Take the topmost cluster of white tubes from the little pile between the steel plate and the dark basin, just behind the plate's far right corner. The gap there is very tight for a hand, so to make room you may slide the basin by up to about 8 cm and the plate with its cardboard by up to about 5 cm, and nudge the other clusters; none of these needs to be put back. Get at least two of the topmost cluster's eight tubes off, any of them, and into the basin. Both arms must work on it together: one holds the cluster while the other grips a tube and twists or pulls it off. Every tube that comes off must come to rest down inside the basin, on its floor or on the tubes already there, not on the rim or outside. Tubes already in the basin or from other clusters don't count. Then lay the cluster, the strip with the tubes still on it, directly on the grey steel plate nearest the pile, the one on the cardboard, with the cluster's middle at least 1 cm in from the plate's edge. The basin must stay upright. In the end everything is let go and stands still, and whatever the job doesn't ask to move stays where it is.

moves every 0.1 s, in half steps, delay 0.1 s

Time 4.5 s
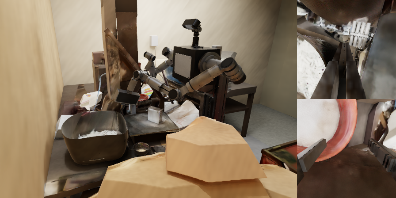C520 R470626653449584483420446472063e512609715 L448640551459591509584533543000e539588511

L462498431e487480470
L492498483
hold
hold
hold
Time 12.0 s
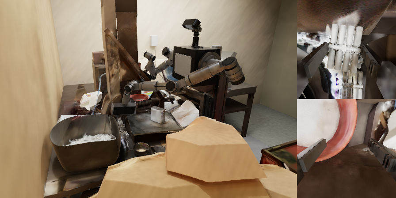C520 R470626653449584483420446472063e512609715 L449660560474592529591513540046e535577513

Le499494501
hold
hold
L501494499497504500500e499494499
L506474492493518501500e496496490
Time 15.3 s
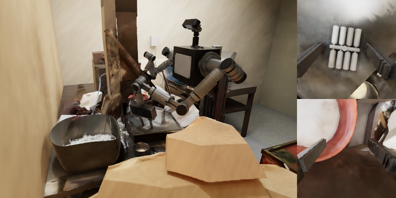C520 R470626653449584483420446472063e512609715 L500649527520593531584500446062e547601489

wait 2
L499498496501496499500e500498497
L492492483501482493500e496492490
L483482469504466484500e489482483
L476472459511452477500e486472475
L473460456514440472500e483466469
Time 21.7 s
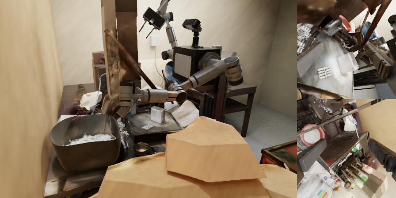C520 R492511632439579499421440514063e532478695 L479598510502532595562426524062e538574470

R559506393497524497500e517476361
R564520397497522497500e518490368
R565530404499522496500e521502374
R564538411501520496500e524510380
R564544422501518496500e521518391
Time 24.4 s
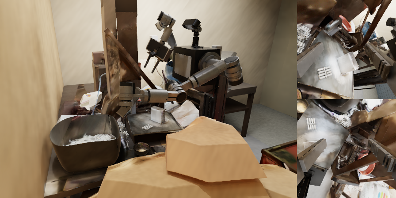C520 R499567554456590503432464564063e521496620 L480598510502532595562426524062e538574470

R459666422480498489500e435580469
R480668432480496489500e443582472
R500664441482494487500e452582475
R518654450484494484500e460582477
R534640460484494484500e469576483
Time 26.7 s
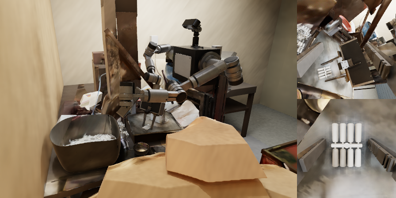C520 R499650526477594473423500564063e501543606 L480598510502532595562426524062e538574470

R500502500500500500467
R500500500500500500478
R500500500500500500486
R500500500500500500486
R500500500500500500486
R490490499500496506490e500492500
R470462496497486523490e504466501
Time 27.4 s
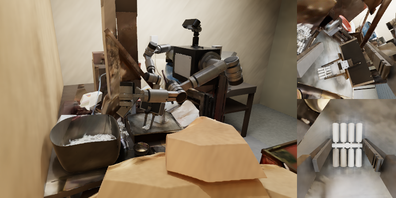C520 R499650526477594473423499563044e501541606 L480598510502532595562426524062e538574470

R448426493494474542490e511436506
R436396490494462557490e520414508
R438376486494456562490e530402513
R449370486494456562490e538404516
R467378490496460558490e541416516
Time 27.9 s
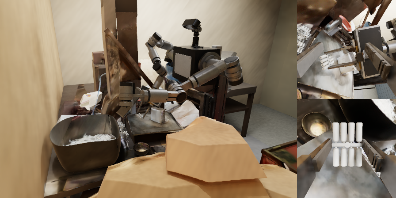C520 R486625523449575458415464538044e506524608 L480598510502532595562426524062e538574470

R483402492497466545490e537434514
R493442496500480525490e524460510
R499478499500494508490e510486504
R499494499
hold
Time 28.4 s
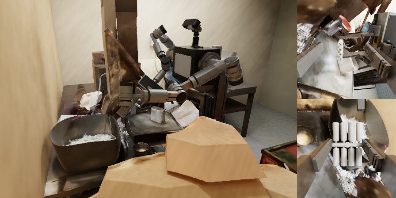C520 R483608522441559445422442522044e513511610 L480598510502532595562426524062e538575471

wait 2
L499508513e500510511
L497528542497500500500e500540540
L499540564496498499500e504560561
L501532552e507550552
L503514523e503520523
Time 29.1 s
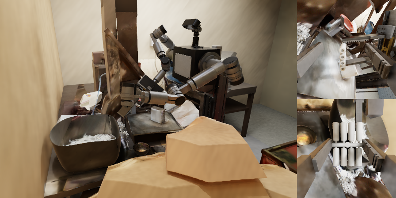C520 R483608522440559445422442522045e513511610 L479603520502534594562426525062e538581478

L501502504
hold
hold
hold
L500502500500498500460
L500500500500498500460
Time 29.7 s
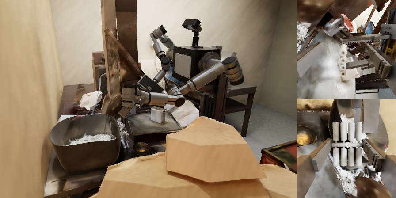C520 R483608522440559445422442522045e513511610 L479604521501534594562426526057e539583480

L501500501500500500460
L500500500500500500462
L499500499500500500475
L500500500500500500489
L500500500500500500493
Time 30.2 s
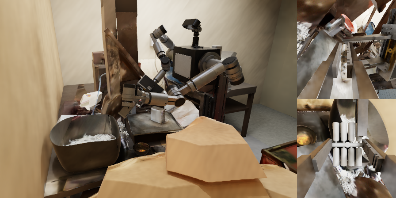C520 R483608522440559445422442522045e513511610 L479604521501534594561426526008e539584480

L500500500500500500493
L499496493500500500493e499494493
L499492479e497482477
L497490475e497480477
L497494486e499488487
hold
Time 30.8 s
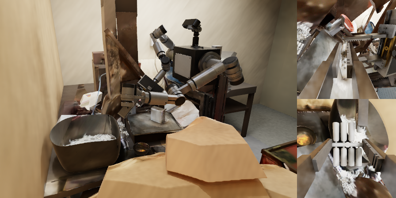C520 R483608522441559445422442522045e513511610 L479603518501534594561426526008e538581477

hold
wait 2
L473524487482490499493e499496499
L412572449445468499493e496492496
L370586410419454507493e496490493
L391552417436464513493e496494496
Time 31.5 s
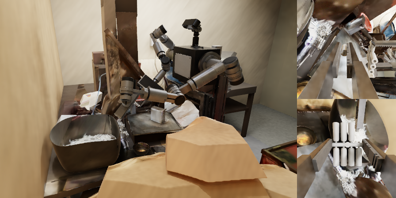C520 R483608522441559445422442522045e513511610 L467612510487558580555437554008e538580477

L455514463475486508493e499498499
L493502493
hold
hold
hold
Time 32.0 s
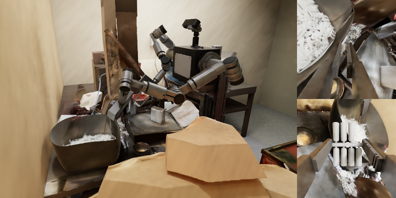C520 R483608522441559445422442522045e513511610 L456616502475572565551453572008e537579477

L493512499499494496493e500500503
L476546493492480489493e497502511
L458586486482466482493e496506524
L448614476476454479493e496508533
L445624467469450483493e494510540
L448616462465452490493e496510541
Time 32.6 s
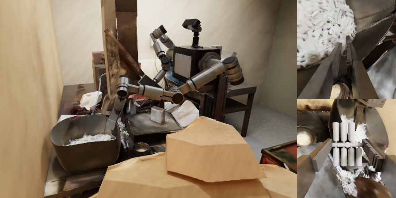C520 R483608522441559445422442522045e513511610 L447636498470584545520460589008e537581481

L450596465465458499493e497508540
L458572472470470504493e497506537
L465548482477480506494e497500528
L477524492486490506494e499500516
L492506497494498503494e501506507
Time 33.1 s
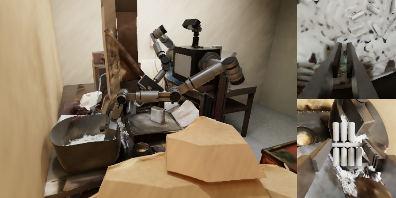C520 R483608522441559445422442522045e513511610 L436658490461592510489484598008e536582490

hold
hold
hold
hold
L500500500500500500523
L500500500500500500524
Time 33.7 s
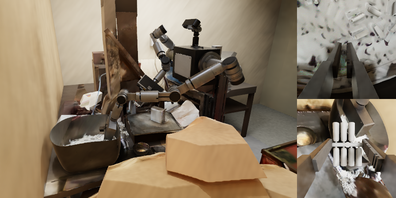C520 R483608522441559445422442522045e513511610 L435658490460591509489486598011e536582491

L500500500500500500516
hold
hold
hold
hold
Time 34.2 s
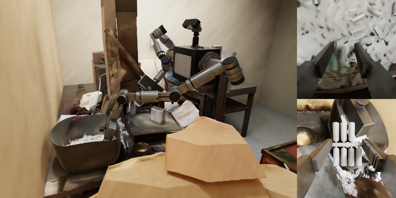C520 R483608522441559445422442522045e513511610 L435658490460591509489486598031e536582491

L504496504503500500500e501504499
L514482517513504496500e500498494
L524462535523510492500e496484487
L533436555533518490500e494478483
L537408571540526494500e494474480
L542380579545534500500e496476479
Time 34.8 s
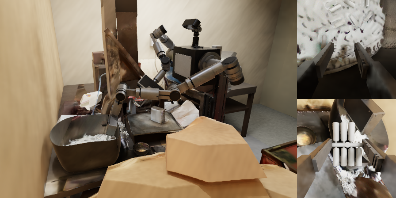C520 R483608522441559445422442522045e513511610 L441648500468590531498467594031e535579488

L550356581547542507500e494472477
L554342571545544514500e496472479
L557344557541544518500e497472480
L555362541534542523500e497476483
L545392525524532521500e499484487
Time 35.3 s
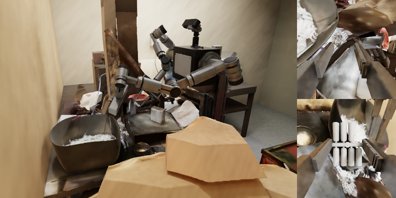C520 R483608522441559445422442522045e513511610 L455609518482565574537435566031e534573483

L528436511513518513500e500490494
L511478503504506504500e499496499
L501496501
hold
hold
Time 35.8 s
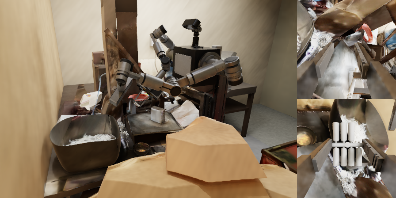C520 R483608522441559445422442522045e513511610 L460597521486557581550433556031e534572481

hold
L527516501508510500500e506518497
L586542504530528501500e520558492
L626554499545536506500e534588492
L600542493538526507500e531572494
L542518494517508503500e514532497
L507504499
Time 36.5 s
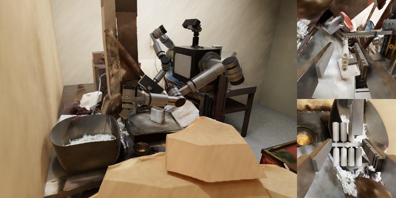C520 R483608522441559445422442522045e513511610 L481606520503533594561425525031e539584480

hold
hold
hold
L501500501500500500470
L501500501500500500470
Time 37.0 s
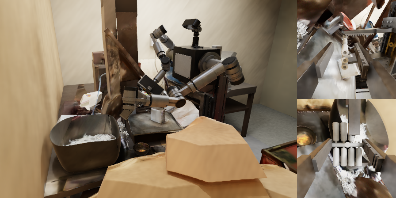C520 R483608522441559445422442522045e513511610 L481606520502533595562425524025e539585480

L500500500500500500481
L500500500500500500493
L500500500500500500493
L500500500500500500493
L499496493e499492490
L497490477e497480477
L497488475e497476475
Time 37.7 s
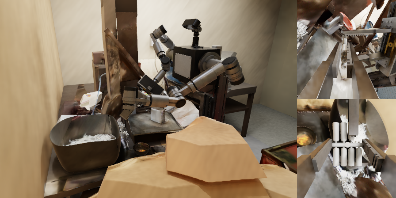C520 R483608522441559445422442522045e513511610 L481605519503532595562425524008e539585479

L499494487e497486486
hold
hold
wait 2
L483516497490494496493e499494499
L443552483466478489493e497492500
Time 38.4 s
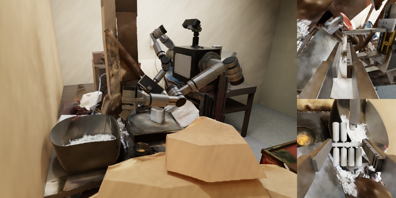C520 R483608522441559445422442522045e513511610 L481605516502534594561425526008e539582477

L404582458443460486493e494492503
L383582434435452492493e494492506
L390556426443456500493e494492506
L426526446463470506493e497498506
L472508480486488503493e500504506
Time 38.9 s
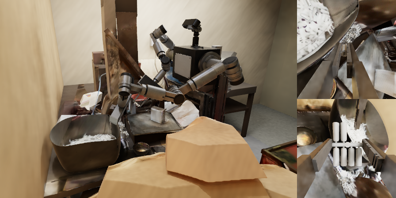C520 R483608522441559445422442522045e513511610 L455622503476573564537446576008e537580477

L496502499
hold
hold
hold
L494510500499496499493e500500503
L479540496492484492493e497502511
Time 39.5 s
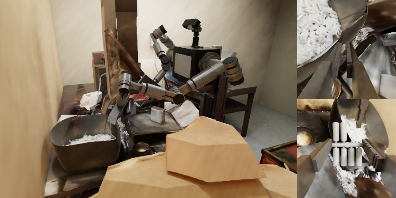C520 R483608522441559445422442522045e513511610 L453622501473575560535450579008e537580478

L463576492483470486493e494502523
L455598486476462484493e494504534
L453606482472458486493e493500538
L452598477467460493493e493502541
L453582479467468501493e496502541
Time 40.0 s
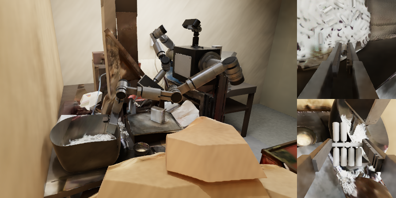C520 R483608522441559445422442522045e513511610 L442645497467589533500465594008e536581485

L458562483472476506493e497502537
L467540493479482507493e497500528
L482522499489492506493e501506518
L493508501e500502508
hold
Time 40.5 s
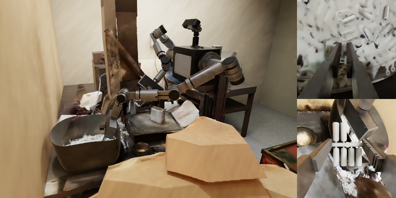C520 R483608522441559445422442522045e513511610 L434658494460591509484483597008e535581493

hold
hold
hold
L500500500500500500523
L500500500500500500523
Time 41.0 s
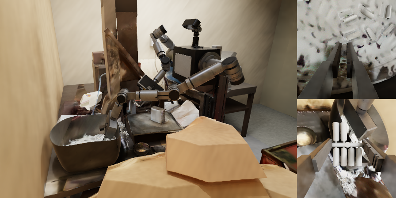C520 R483608522441559445422442522045e513511610 L434658494460591509484483597011e535581493

L500500500500500500516
hold
hold
hold
hold
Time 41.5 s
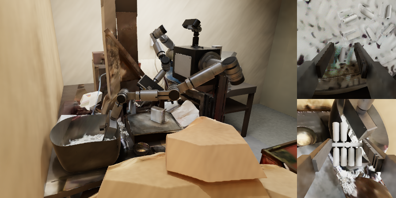C520 R483608522441559445422442522045e513511610 L434658494460591509484483597030e535581493

L500494500e501502501
L501478501e503506503
L503460503e504510504
L507444501e506514506
L516436499500502500500e507516507
L524428496e507518507
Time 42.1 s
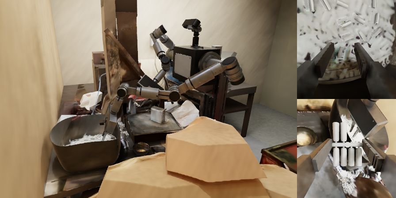C520 R483608522441559445422442522045e513511610 L435648494460591509485483597030e536583494

L531428494e508518506
L538432490e508518506
L542438489e508518508
L540452489500498500500e507514507
L533464490e506512506
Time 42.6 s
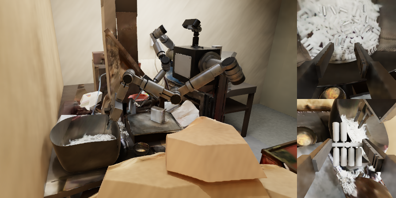C520 R483608522441559445422442522045e513511610 L444629492460591509485483597030e538587496

L520482494e503506503
L507494499e500502500
hold
hold
hold
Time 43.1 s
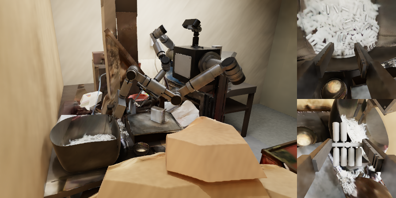C520 R483608522441559445422442522045e512512610 L447626491459591509485483597030e539589496

hold
R500512500501504496490e494508497
R501542501500516480490e482530493
R510580504501528462490e467554487
R524610507503538449490e462576484
R541626510504546439490e463594483
R558626513506544435490e469596486
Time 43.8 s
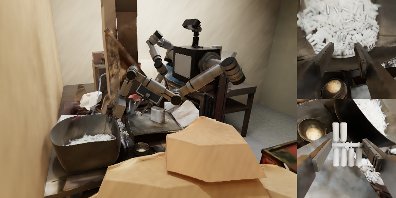C520 R485627523450577460415467542045e506524608 L447626491460591509485483597030e539589496

R565614511506540441490e477590492
R559588508506532452490e487576493
R540550506503520469490e494546497
R518520501500506489490e497516500
R503504500
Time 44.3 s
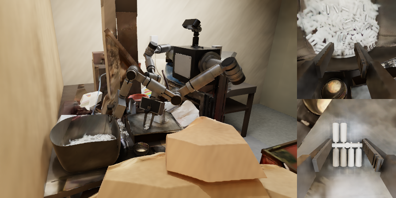C520 R499649525477594474424500565045e501543606 L447626491460591509485483597030e539589496

hold
hold
hold
R500500500500500500518
R501500501500500500518
R501500499500500500511
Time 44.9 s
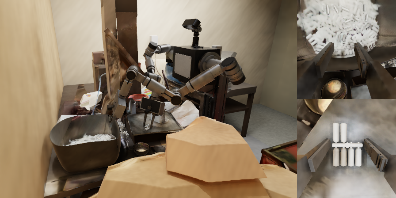C520 R499649525478594474424500564056e501543606 L447626491460591509485483597030e539589496

R500500500
hold
hold
R506470506e499476504
R518416521e496428518
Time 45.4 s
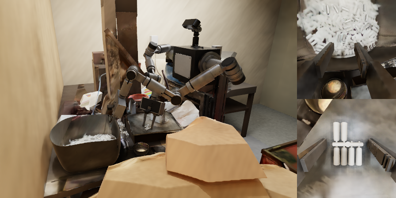C520 R499648525478594474423500564061e501542606 L447626491459591509485483597030e539589496

R520408525e497418523
R508452511e500458511
R500490503
hold
hold
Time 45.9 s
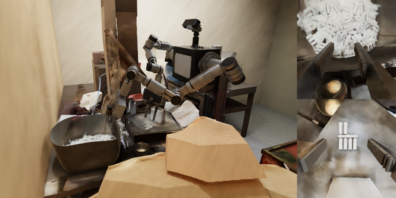C520 R502635529478594473423500564061e501531609 L447626491459591509485483597030e539589496

hold
hold
hold
hold
hold
